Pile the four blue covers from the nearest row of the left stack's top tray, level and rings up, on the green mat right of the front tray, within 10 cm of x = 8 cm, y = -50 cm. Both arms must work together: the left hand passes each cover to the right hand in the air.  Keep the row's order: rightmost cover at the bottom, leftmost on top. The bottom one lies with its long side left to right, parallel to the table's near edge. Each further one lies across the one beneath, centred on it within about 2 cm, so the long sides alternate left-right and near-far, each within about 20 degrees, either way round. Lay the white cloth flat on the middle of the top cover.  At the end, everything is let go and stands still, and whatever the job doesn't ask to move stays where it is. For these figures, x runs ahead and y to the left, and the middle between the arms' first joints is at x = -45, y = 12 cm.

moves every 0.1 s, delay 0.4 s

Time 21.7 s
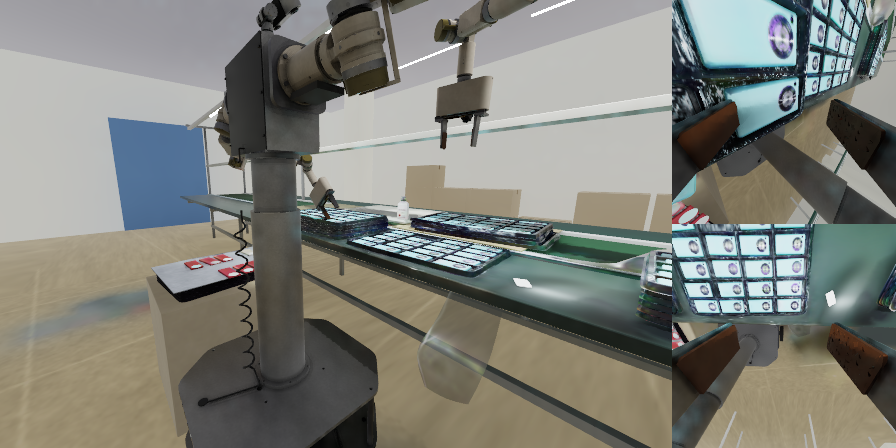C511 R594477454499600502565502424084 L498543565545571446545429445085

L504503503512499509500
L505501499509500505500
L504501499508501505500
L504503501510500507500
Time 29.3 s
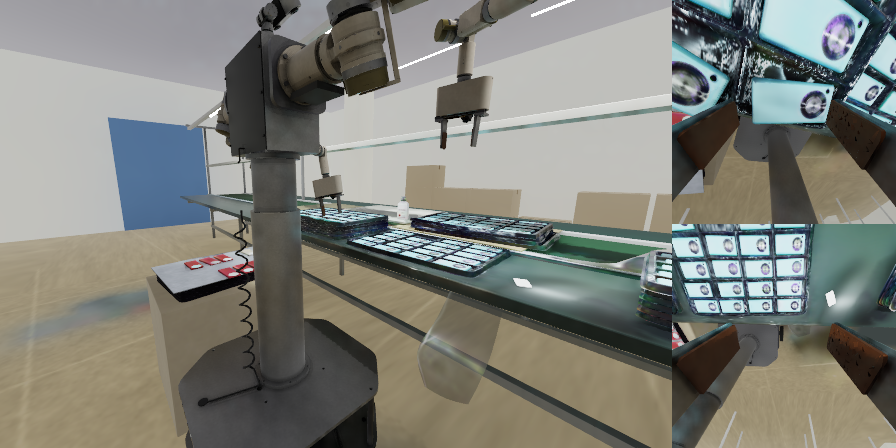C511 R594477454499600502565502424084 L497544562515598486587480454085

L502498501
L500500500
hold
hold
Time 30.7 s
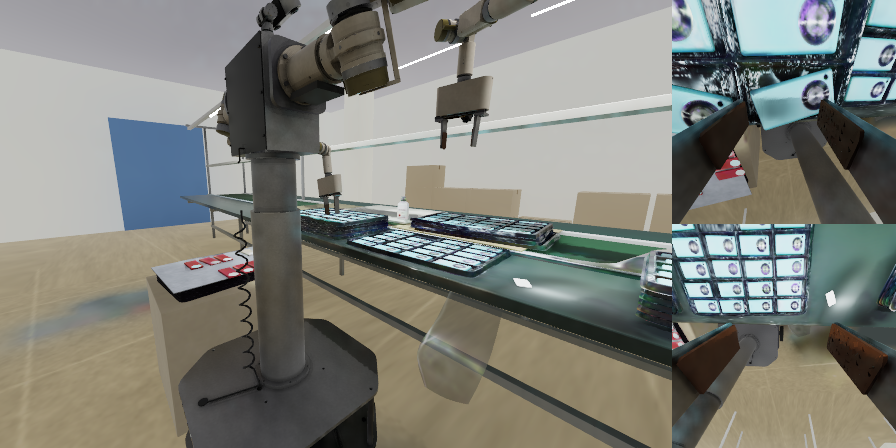C511 R594477454499600502565502424084 L497543563509599486559483421066

L499502499502524501500
L499502499501525501500
L500502498501525501500
L500502499501524501500
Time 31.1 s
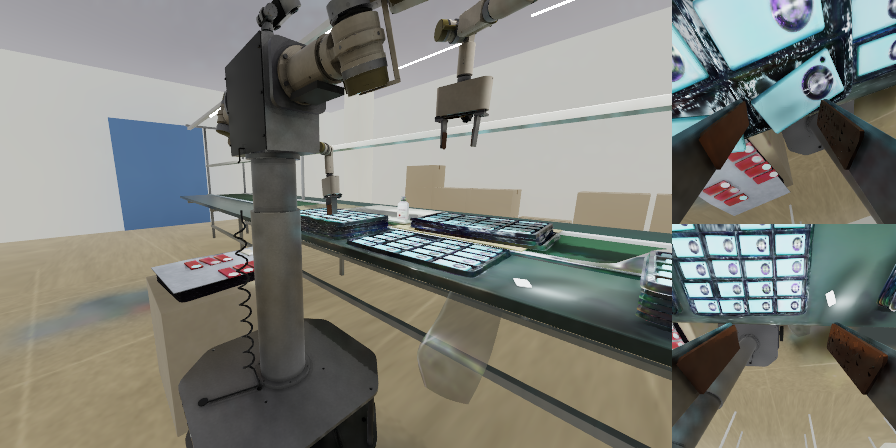C511 R594477454499600502565502424084 L497544563504599488528487405066

L499502499501523500500
L499501499501521500500
L499501499500520501500
L500501499500519501500
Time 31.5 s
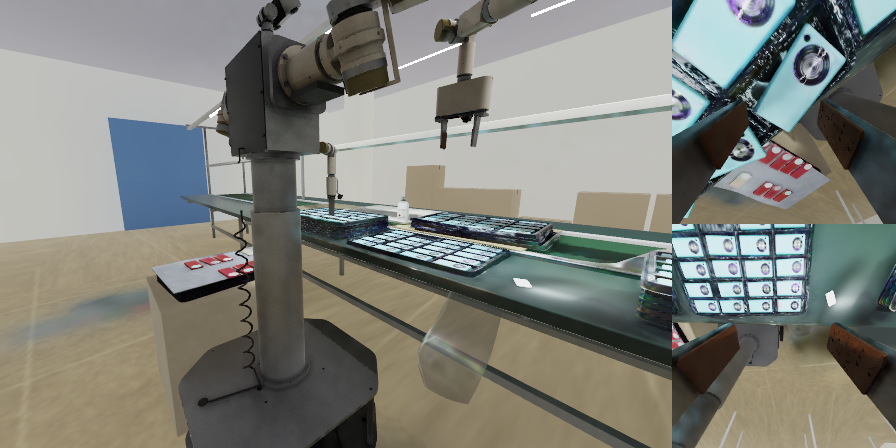C511 R594477454499600502565502424084 L496545563498599489489489401066

L500501499500517501500
L499501499499514501500
L500500499499511501500
L500500500500508501500
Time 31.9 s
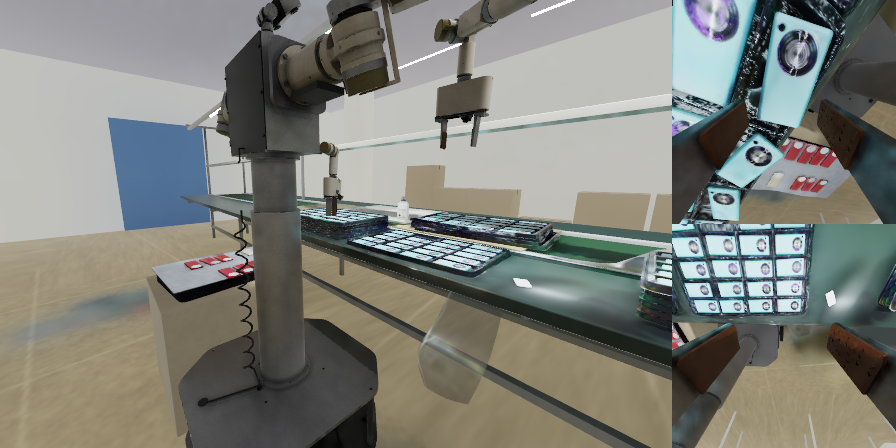C511 R594477454499600502565502424084 L496545562494599491459490409066

L500501500500504500500
hold
hold
hold
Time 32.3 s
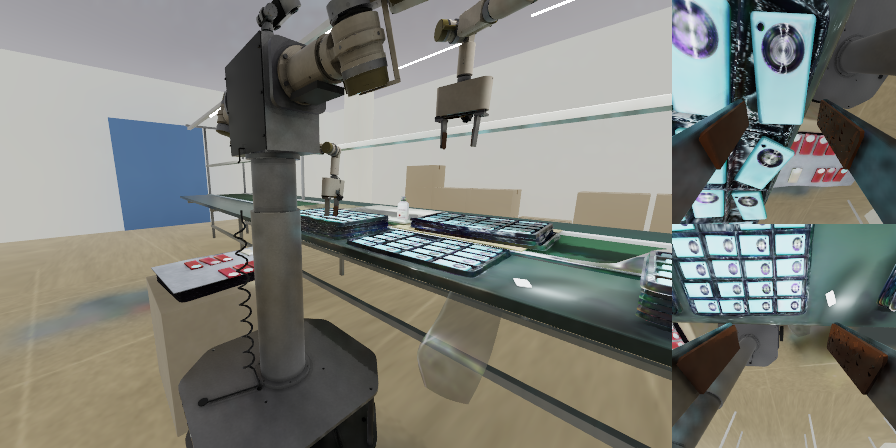C511 R594477454499600502565502424084 L496545562491599492444488418066

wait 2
L498507500
L496520501
L495523501
L496512500
L498502499
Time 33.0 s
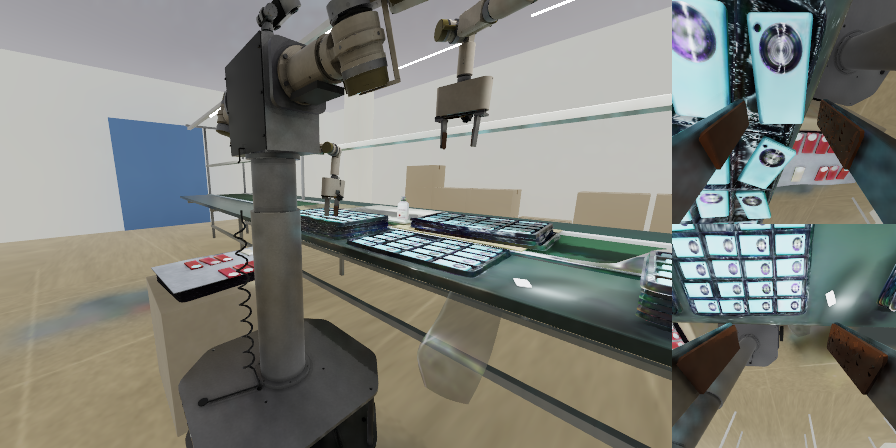C511 R594477454499600502565502424084 L496546563491599493443489419066

hold
hold
hold
L500501500500500500481
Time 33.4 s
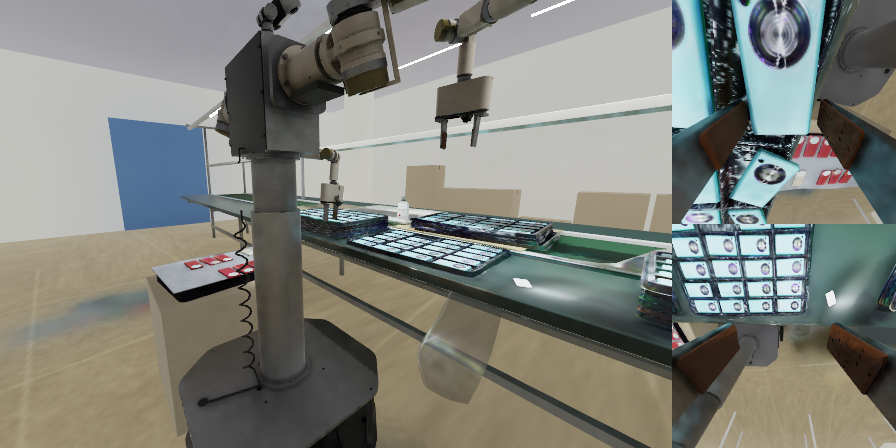C511 R594477454499600502565502424084 L494552562491599492443488419066

L500500500500500500481
L500500500500500500492
L500500500500500500493
L500500500500500500493
L500498500
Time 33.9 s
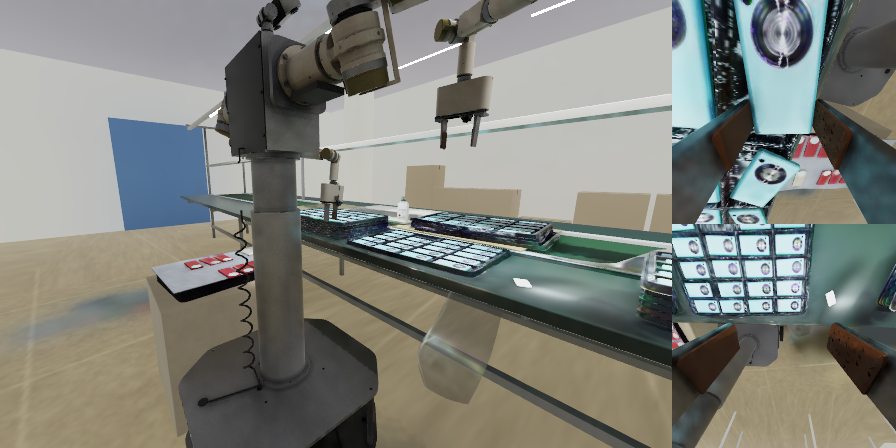C511 R594477454499600502565502424084 L494552562491599492443488419055

L500496500
L500491500
L500487500
L501486501
L501492501
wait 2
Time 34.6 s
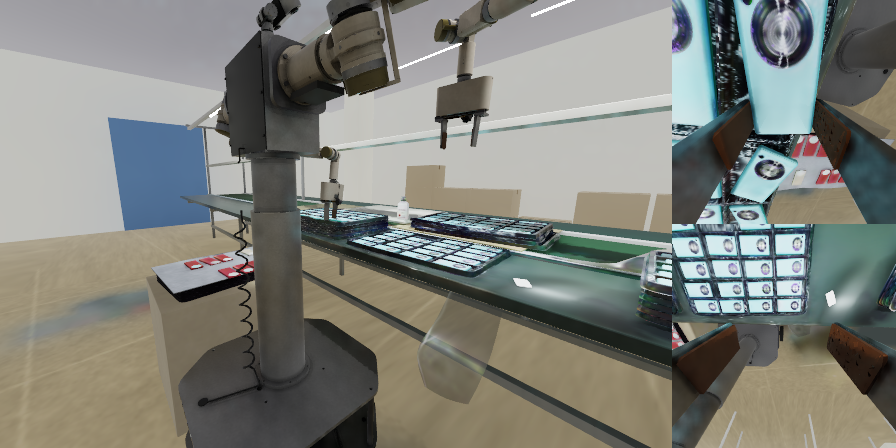C511 R594477454499600502565502424084 L494549562491599492443488419055

hold
L506500497501499500490
L522497488502496499490
L541493475502494498490
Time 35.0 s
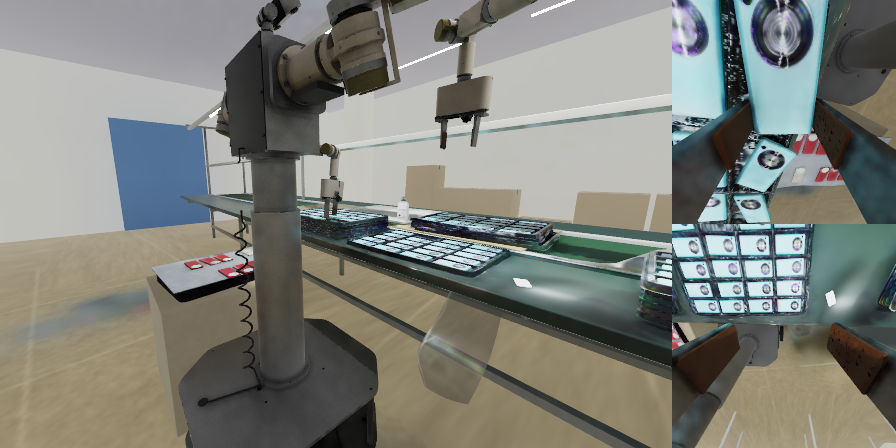C511 R594477454499600502565502424084 L495547562491599492443488419055

L553489464503492497490
L560486454504491497490
L557484447504492497490
L549484448503492496490
L537486455502494496490
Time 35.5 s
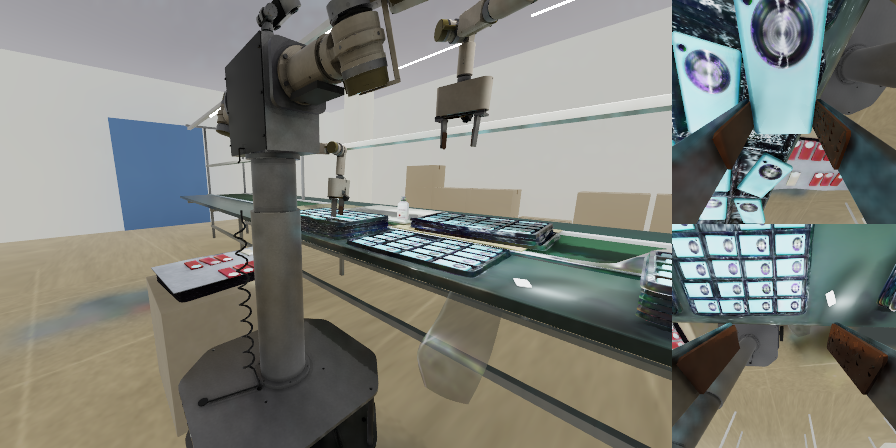C511 R594477454499600502565502424084 L509544554494600495452493413055

L521491470501497498490
L508496487
L502499497
L500500500
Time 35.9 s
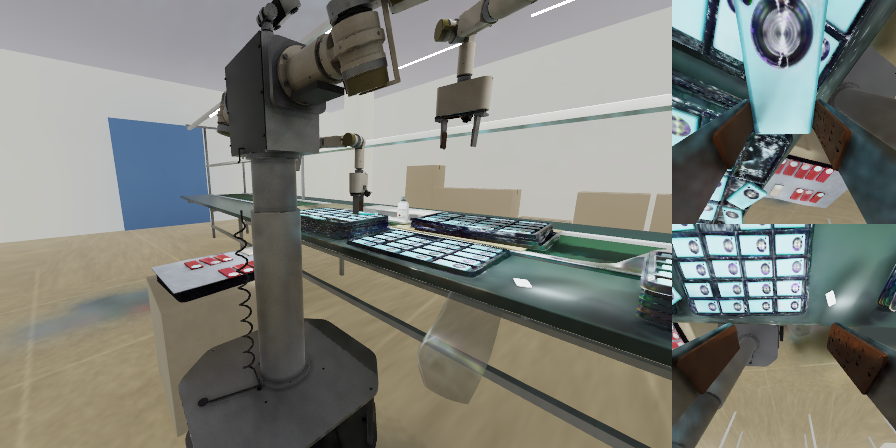C511 R594477454499600502565502424084 L530538533500600499463499407055

hold
hold
R500501503
R498505510500504501500
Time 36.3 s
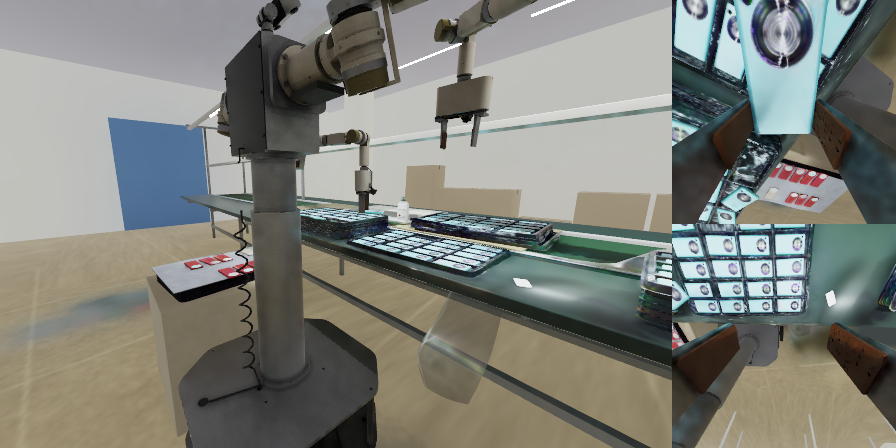C511 R594477454499600502565502424084 L532537530500600499463500407055

R496510519500508502500
R494515528501510503500
R491520536501513504500
R487525542500516505500
R482530547500517506500
R478534550500518507500
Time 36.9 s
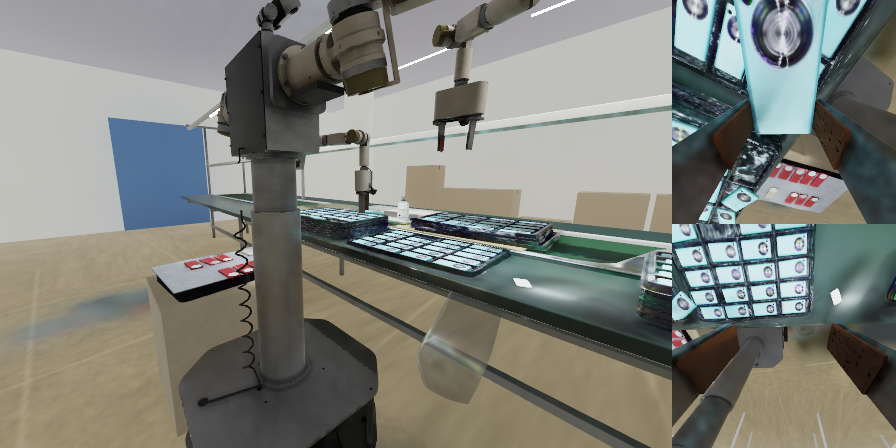C511 R593481462497600503556505418084 L532537530500600499463500407054

R473537553499520507500
R468539553498520508500
R462541552498520509500
R459541548498520508500
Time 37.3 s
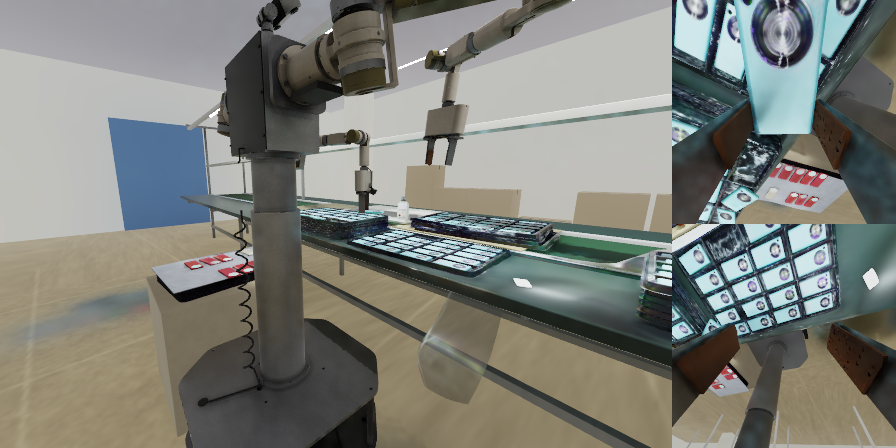C511 R586493482489599506531509405084 L532537530500600499463500407054

R457539545497519508500
R456536540497517509500
R457533536497515508500
R462528529497513507500
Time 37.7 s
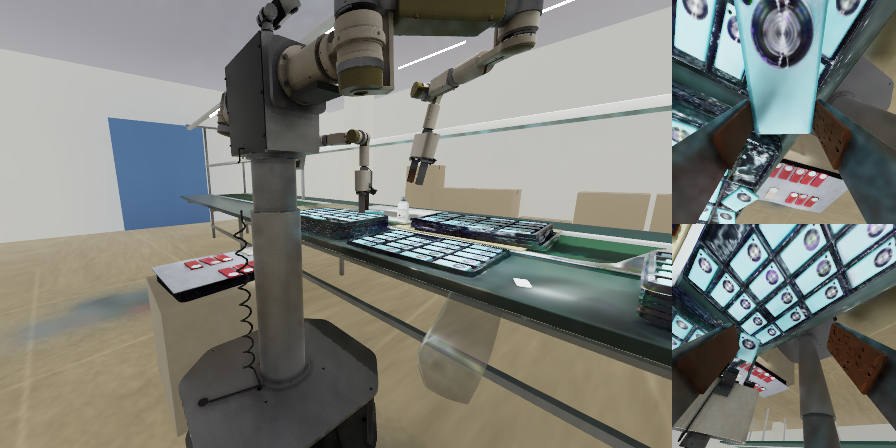C511 R572509505480598509497509400084 L532537530500600499463500407054

R467522523498511506500
R475516516498508504500
R485509508499504502500
R494503503
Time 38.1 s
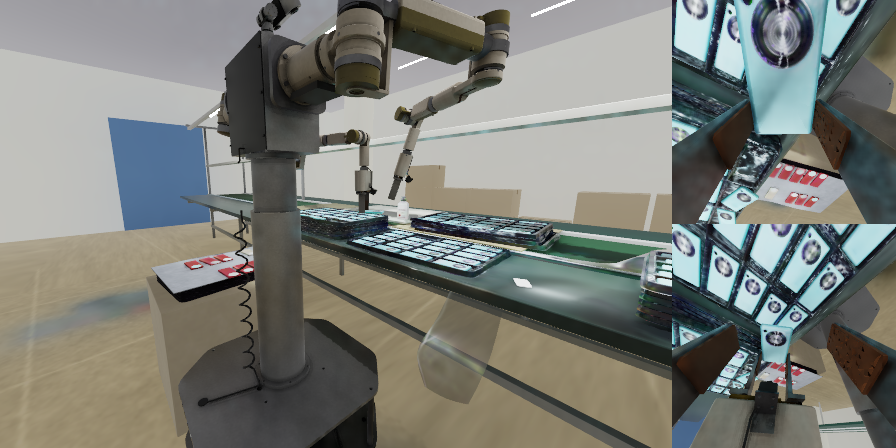C511 R555523521471595511472503404084 L532537530500600499463500407054

hold
hold
hold
hold
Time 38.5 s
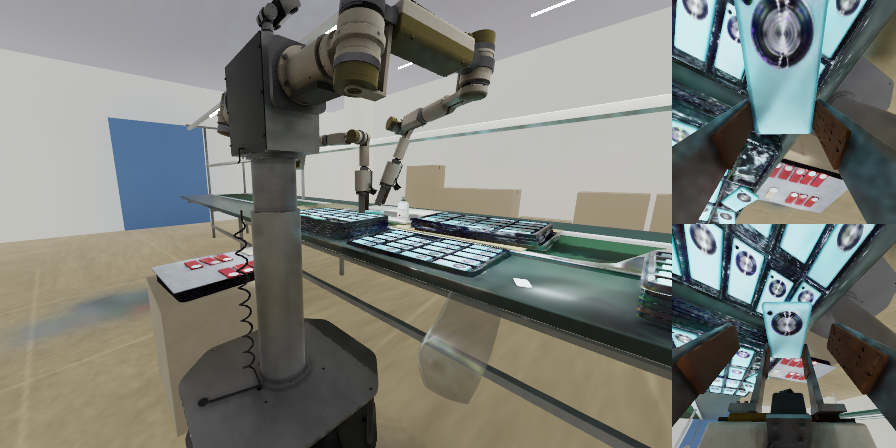C511 R548528525468594512464500407084 L532537530500600499463500407054

R499509499
R498525498
R497527497
R497514497
R498504499
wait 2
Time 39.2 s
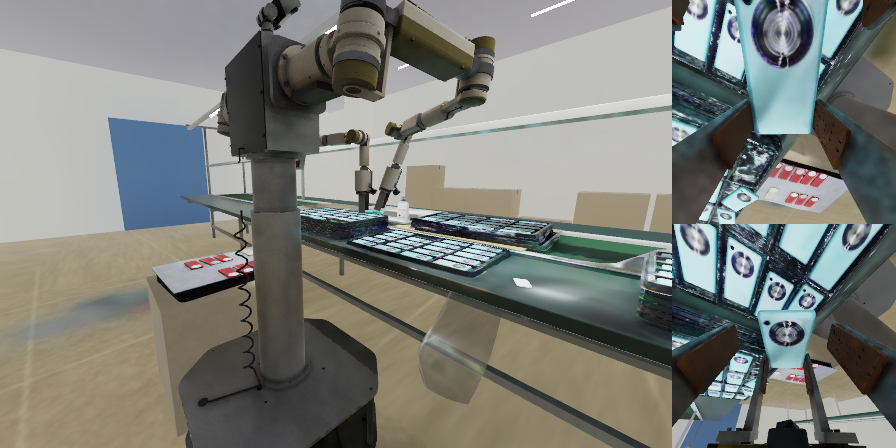C511 R547535524468594512464500407084 L532537530500600499463500407054

hold
R500500500500500500462
R500499500500500500462
R500500500500500500483
R500500500500500500492
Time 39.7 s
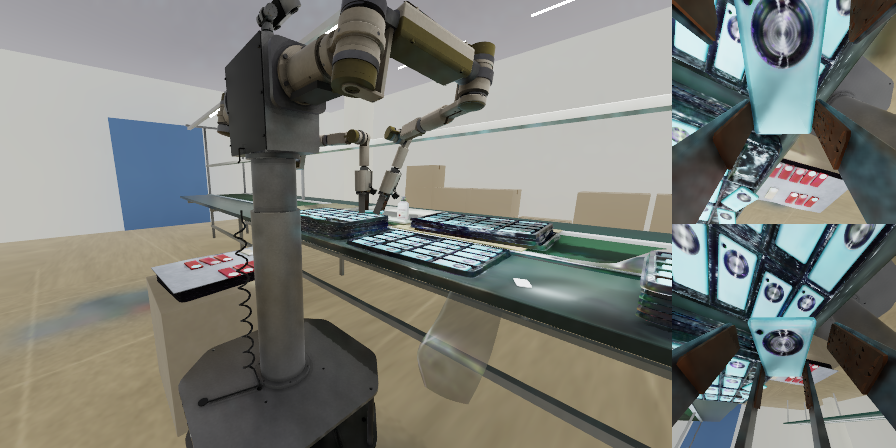C511 R547536524468594512464500407084 L532537530500600499463500407054

R500500500500500500492
R500500500500500500493
hold
hold
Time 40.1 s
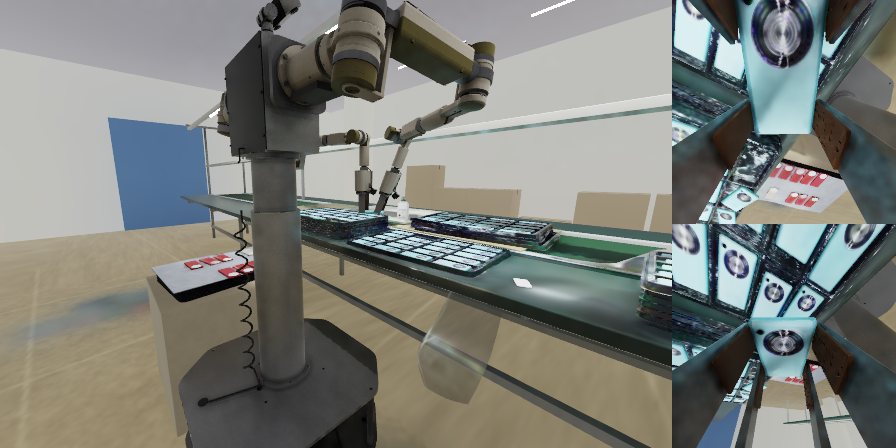C511 R547536524468594512464500407054 L532537530500600499463499407054

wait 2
L500500500500500500514
L500499500500500500513
L500493500
L500488500
L500488500
L501494501
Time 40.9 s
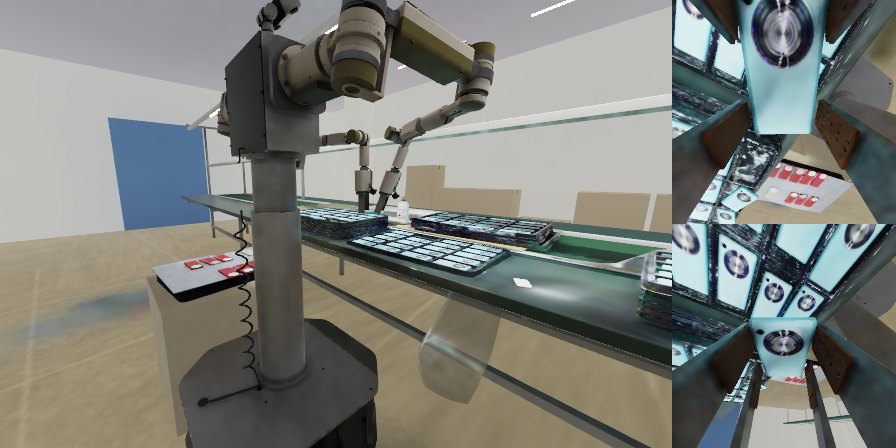C511 R547536524468594512464500407054 L532537530500600499464500407067

hold
hold
hold
R509502498
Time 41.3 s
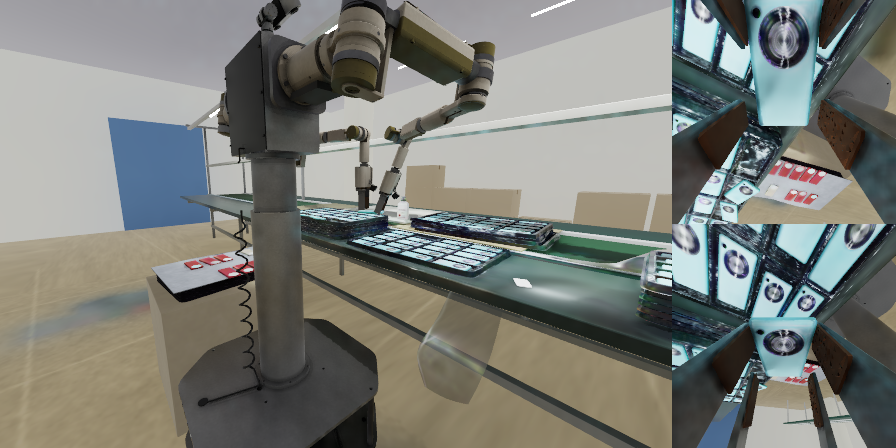C511 R547536524468594512464500407054 L532533530500600500464500407067

R535509492499503501490
R567518481498508502490
R596525466498512502490
R615530447499514502490
R626533426499515502490
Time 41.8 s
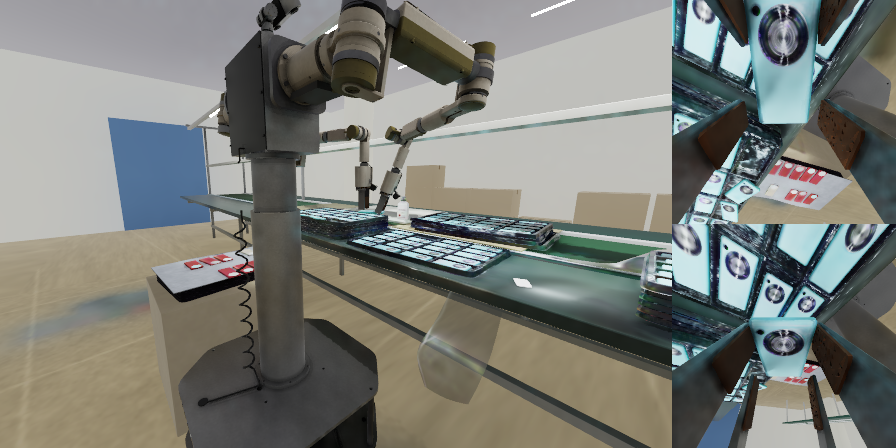C511 R552537524468594513463500407054 L532533530500600499464500407067

R629533404499517501490
R620529388500518501490
R606523378500517499490
R588517379500516498490
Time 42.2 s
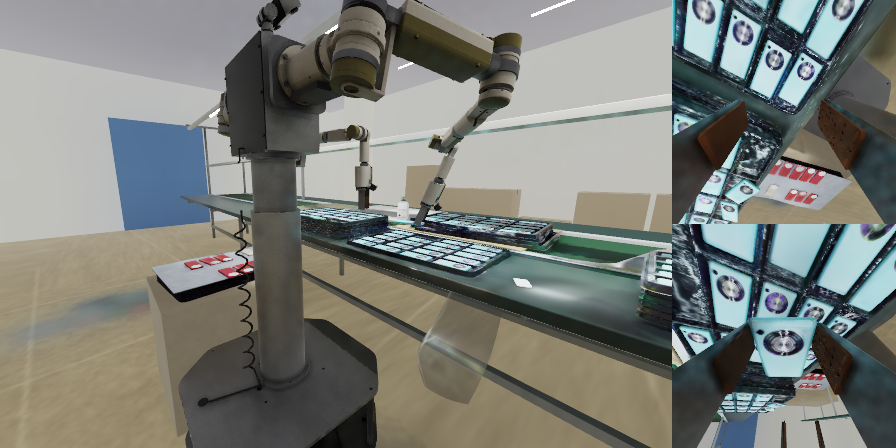C511 R600550502468593517447497415054 L532533530500600499464500407067

R568511388500513497490
R548506410499510497490
R526503445499506498490
R510501478
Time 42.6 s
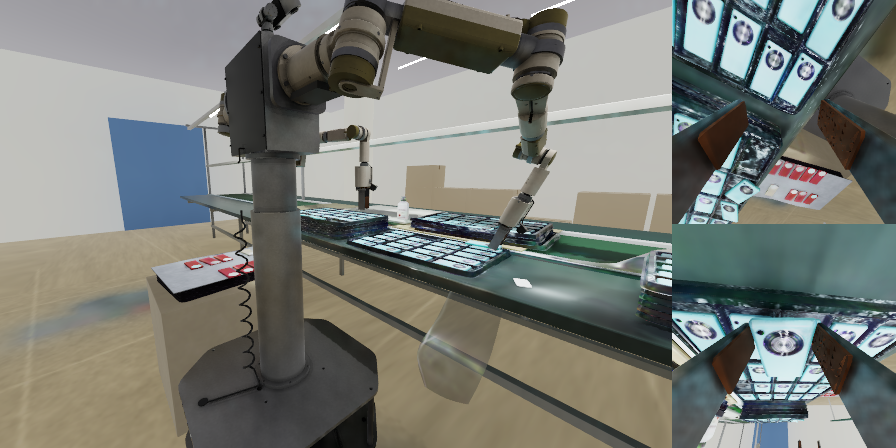C511 R646560452474593525428499430054 L532533530500600499464500407067

R501500497
hold
hold
hold
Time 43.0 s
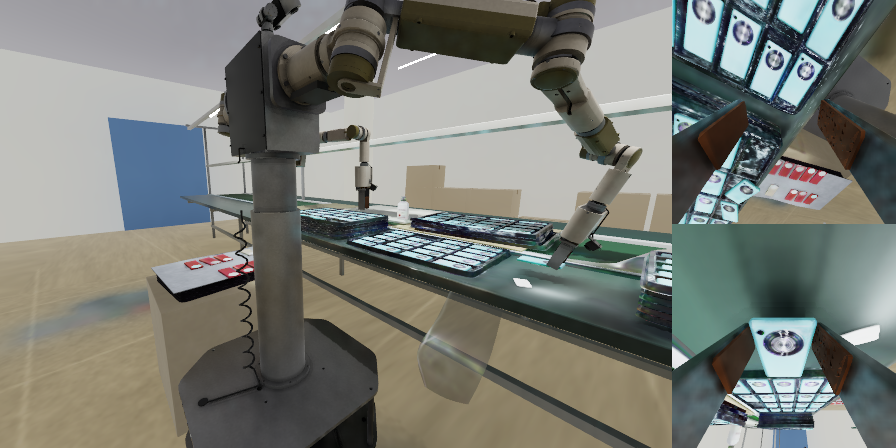C511 R658561426479594526422500437054 L532533530500600499464500407067

R500508500
R499522501
R498525501
R498513500
R499503500
hold
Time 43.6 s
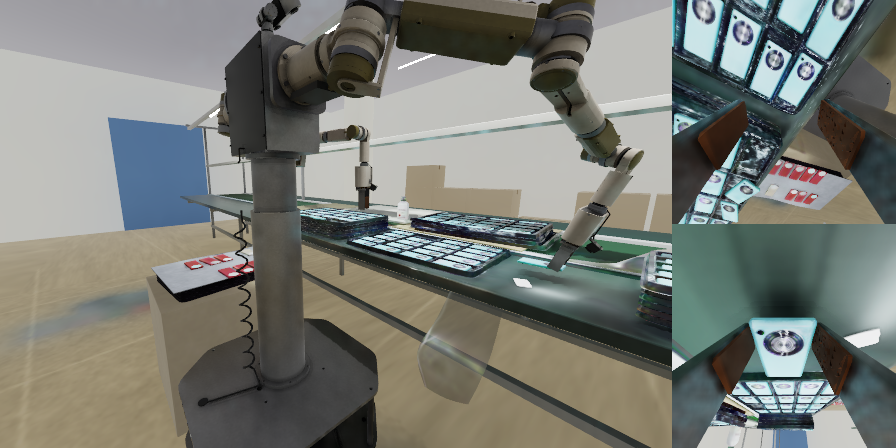C511 R658565427479594526422501437054 L532533530500600499464500407067

hold
hold
R500500500500500500514
R500499500500500500513
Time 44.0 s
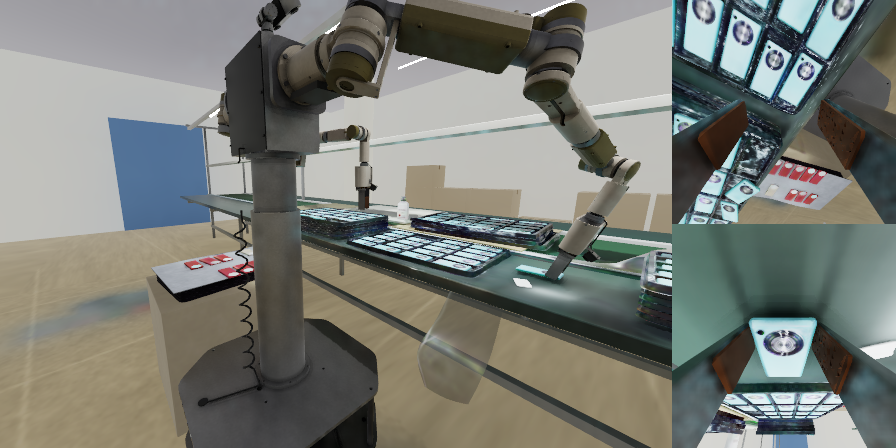C511 R658569427479594526422500437054 L532533530500600499464500407067

R500493500
R500488500
R500486501
R501486500
R501489499
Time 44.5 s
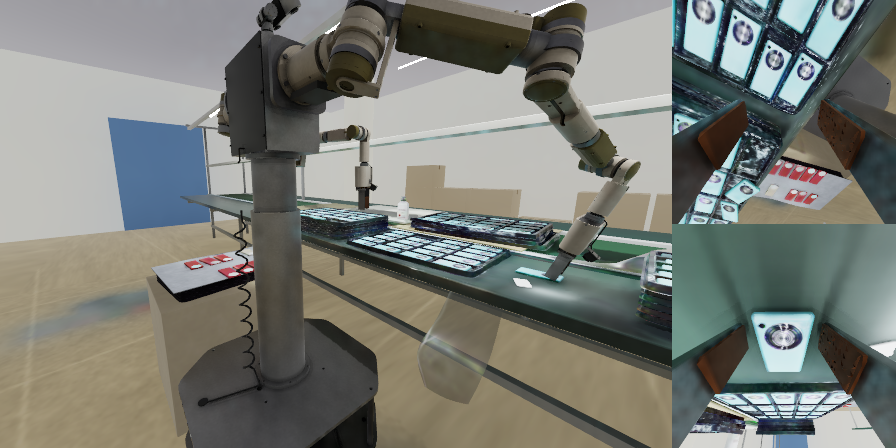C511 R657568427479594526422500437067 L532533530500600499464500407067

R500494500
hold
hold
hold
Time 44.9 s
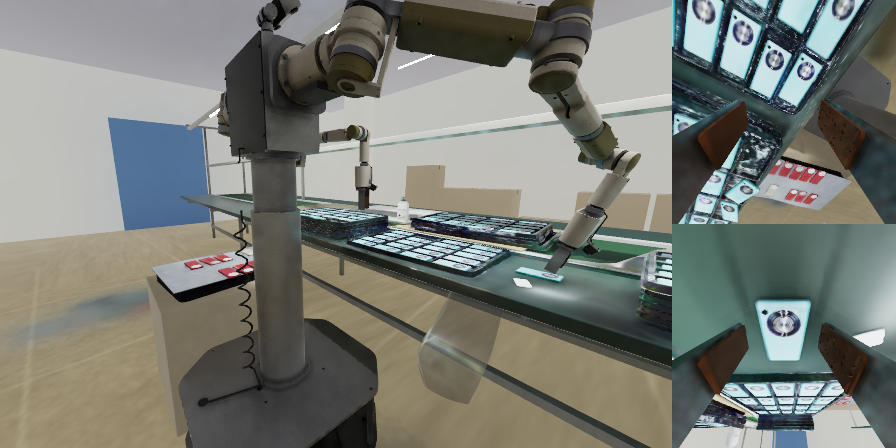C511 R658563427479594526422500437067 L532533530500600499464500407067

hold
L498501502500501500500
L493503510500504501500
L487505521499508501500
L482508530499510501500
L475510538499512502500
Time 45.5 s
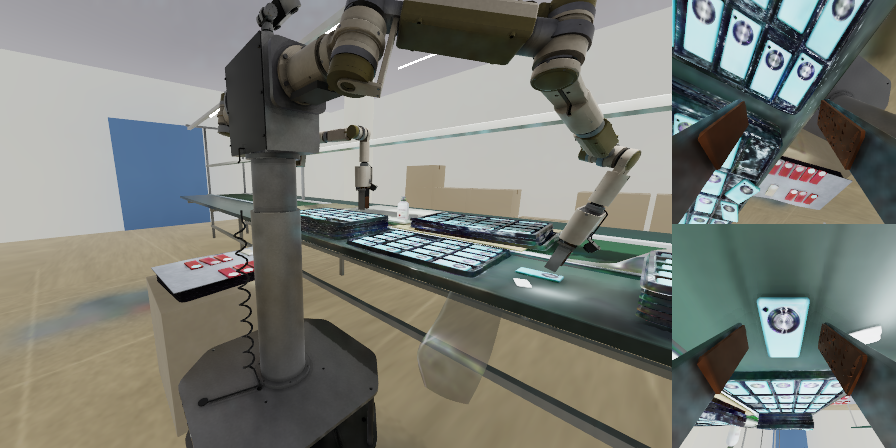C511 R657562427479594526422500437067 L532533530500600500463500407067

L468511542498515502500
L463512544498516501500
L458512545498517502500
L454512542497518502500
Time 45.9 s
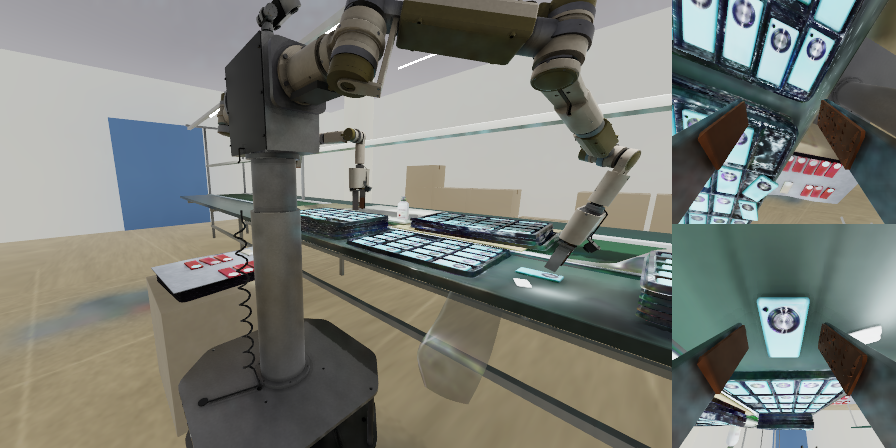C511 R657562427479594526422500437067 L525536543498600499448498414067

L454510539497517501500
L453509537497516501500
L456508530497514501500
L459506524498513501500
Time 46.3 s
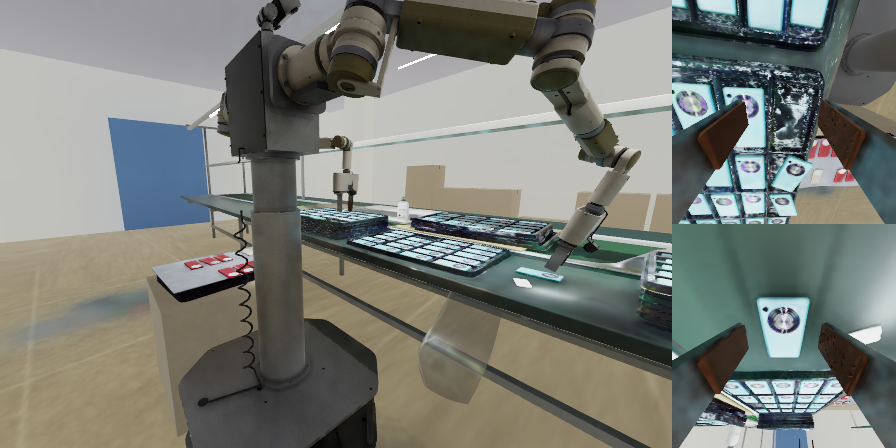C511 R657562427479594526422500437067 L507540561495600496426494433067

L466504520499510501500
L474503513498508501500
L485502507499504500500
L494501503
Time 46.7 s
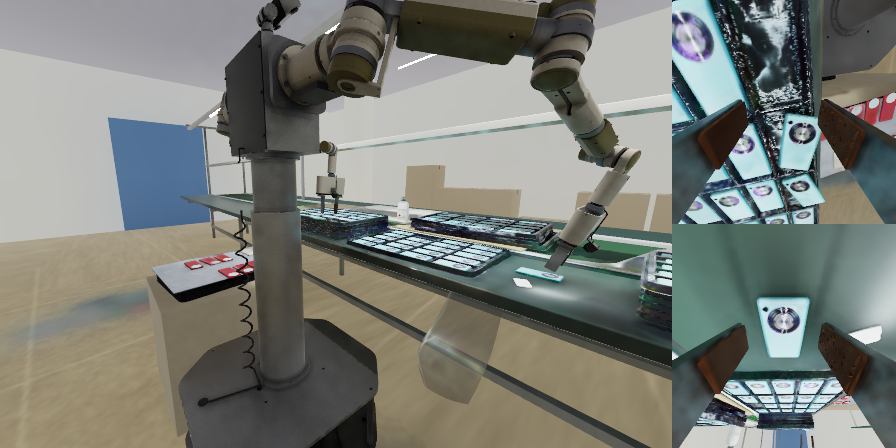C511 R657562427479594526422500437067 L489544573492599493412490453067

hold
hold
hold
hold
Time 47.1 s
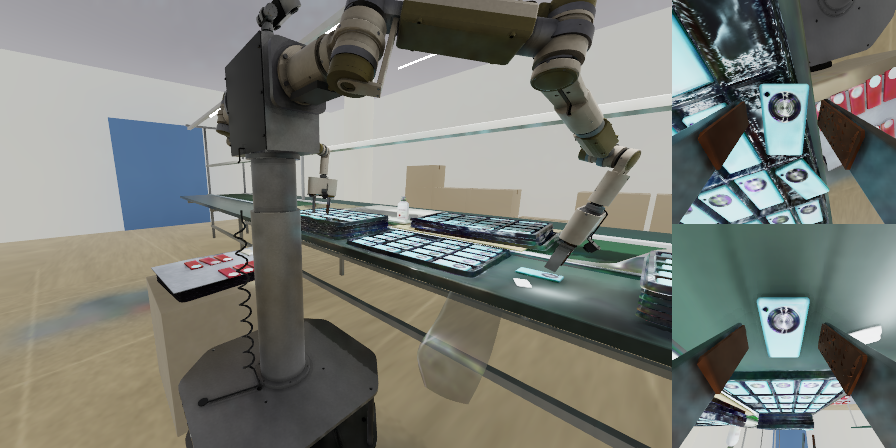C511 R657562427479594526422500437067 L482545577491599493409489460067

L500507498
L498522494
L497525493
L497512496
L498503499
hold
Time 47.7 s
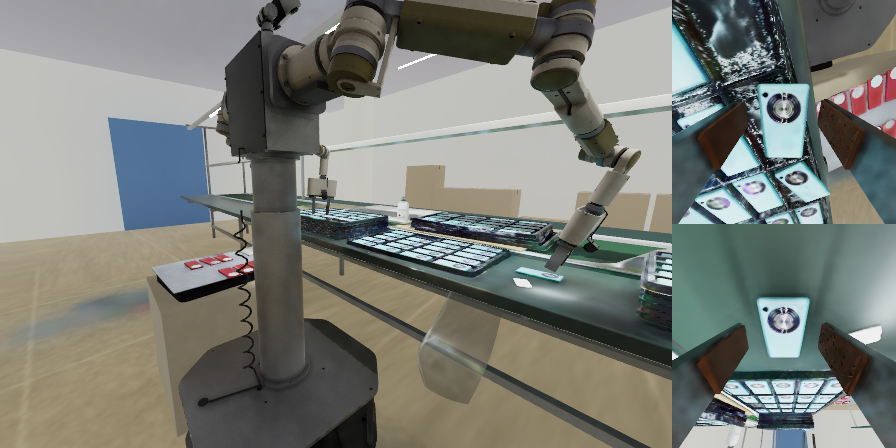C511 R657562427479594526422500437067 L481549576492599493409489460067

hold
hold
L501500500500500500480
L500500500500500500480
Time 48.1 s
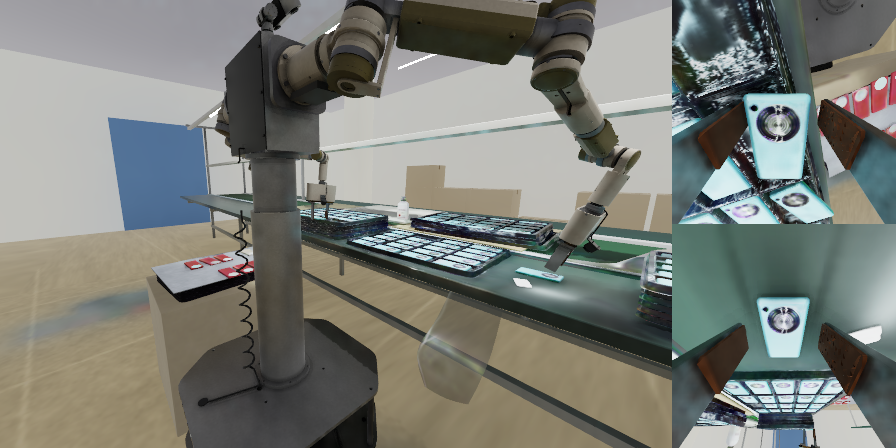C511 R657562427479594526422500437067 L480552575491599492409489460067

L500500500500500500492
L500500500500500500492
L500500500500500500492
L500498500
L500496500
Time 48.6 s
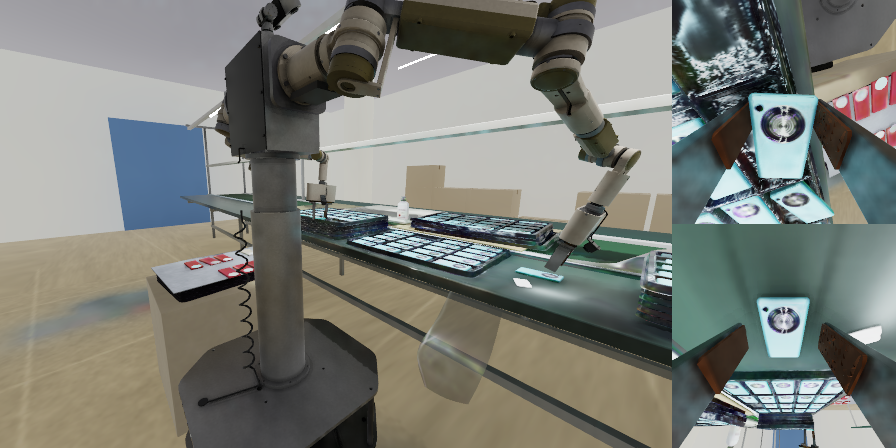C511 R657562427479594526422500437067 L480552575491599492409489460055

L500491500
L500487500
L501486500
L501491500
L500498501
hold
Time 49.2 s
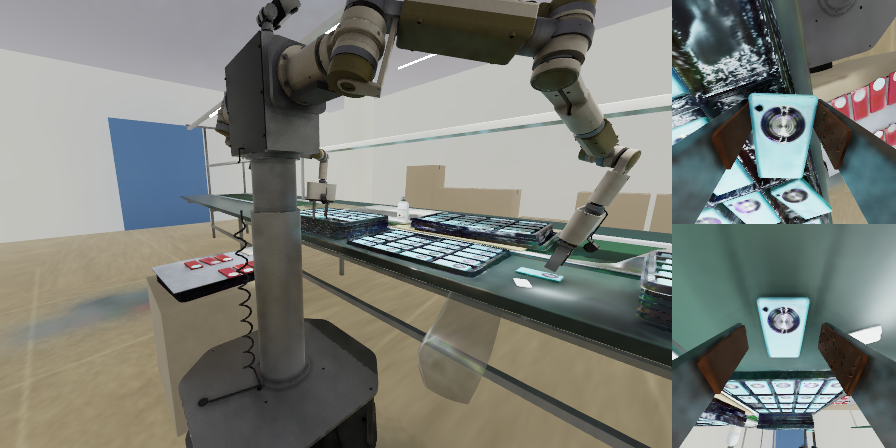C511 R657562427479594526422500437067 L481549574491599492409489460055

hold
hold
hold
L502500499500501500490
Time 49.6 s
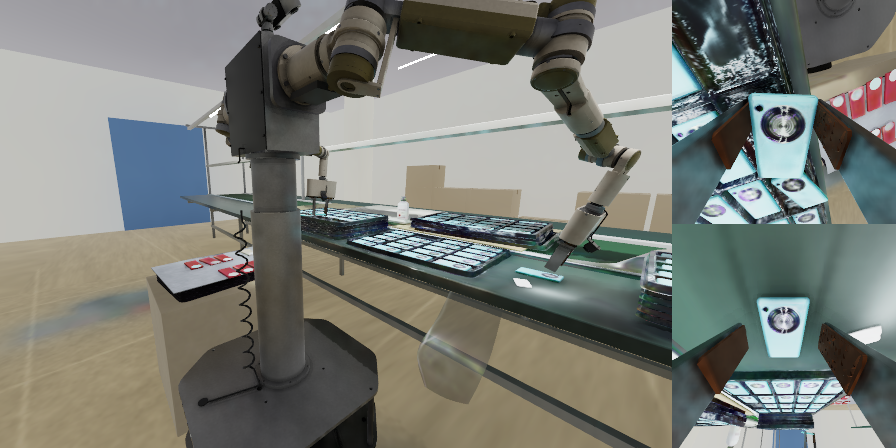C511 R657562427479594526422500437067 L481547575491599492409489460055

L507500496500505500490
L512500493499510499490
L518499488499514498490
L524499484499518498490
L528498480499522498490
L531497476500525497490
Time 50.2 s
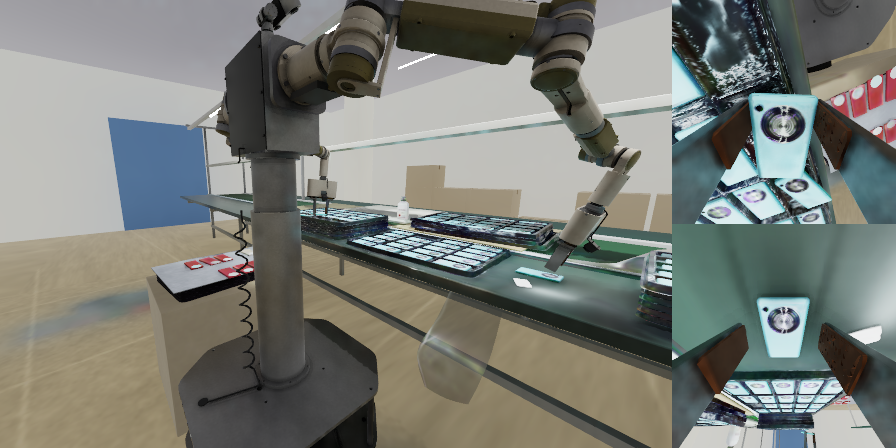C511 R657562427479594526422500437067 L483547573491599492406489467055

L533497472499528497490
L534497468499529497490
L536495464500531497490
L534494461499532497490
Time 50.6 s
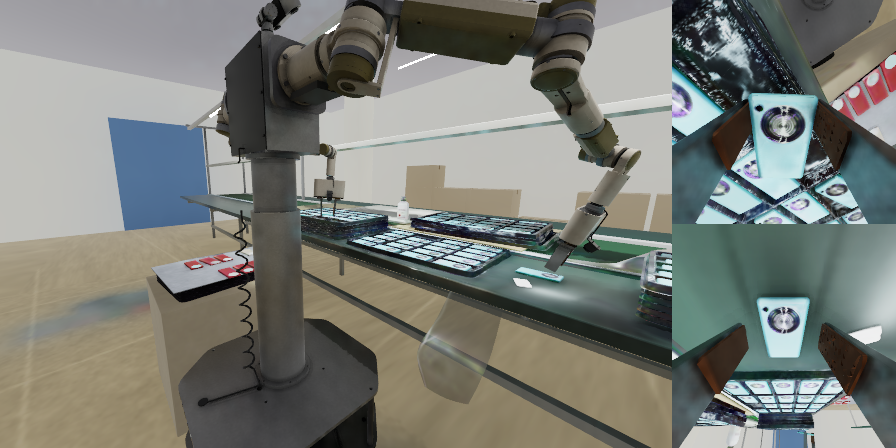C511 R657562427479594526422500437067 L494546565493600494400493499055

L533493458499532497490
L531493458500531498490
L529492456500531498490
L527492456500530497490
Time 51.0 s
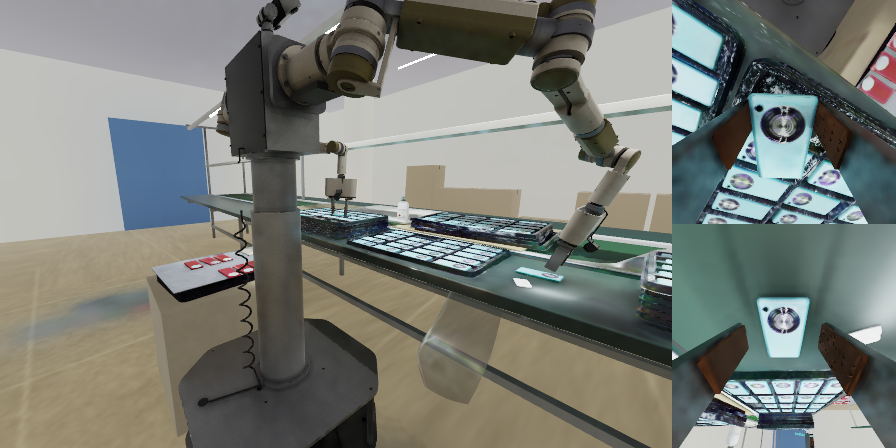C511 R657562427479594526422500437067 L509544551495600496411497545055

L523492457500528497490
L519492459501526498490
L516493463501524498490
L513494467500520498490
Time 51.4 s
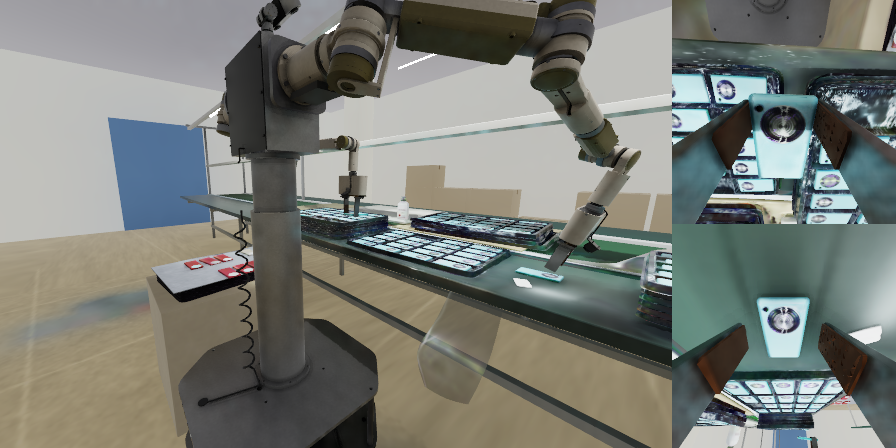C511 R657562427479594526422500437067 L521541533497600497442500581055

L509495474500515499490
L507496480501511500490
L504497489501507500490
L501499496
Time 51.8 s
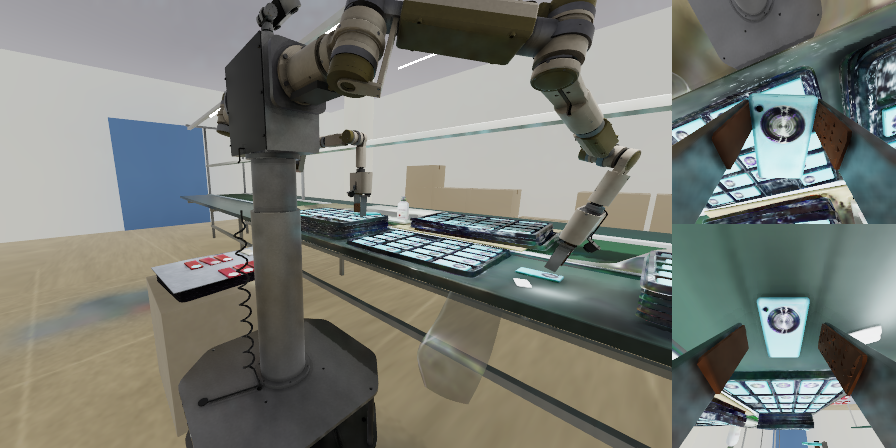C511 R657562427479594526422500437067 L528538517499600499474501597055

hold
hold
hold
hold
